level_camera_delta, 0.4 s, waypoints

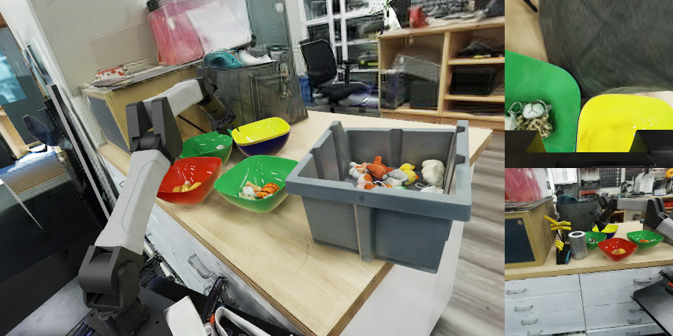R -143 330 920, 13 71 70, 92 -34 17, 30. Camera 437, -11 46 88, 98 22 0

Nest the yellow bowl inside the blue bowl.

R490466486500500500506
